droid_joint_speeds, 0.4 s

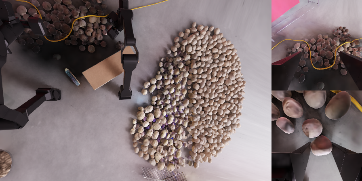R joints 3 132 105 -55 -12 -48, 473 -171 18, 13 22 -97, 78 -62 -3, 39. L joints -1 71 74 -45 0 0, 353 225 279, 75 -1 -66, -1 -100 0, 86. Camera 70 -123 861, -4 -23 -97, 1 -97 23

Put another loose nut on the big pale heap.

[-0.01, -0.03, 0.06, -0.09, 0.00, -0.01, 0.74, 0.00, 0.00, 0.00, 0.00, 0.00, 0.00, 0.00]
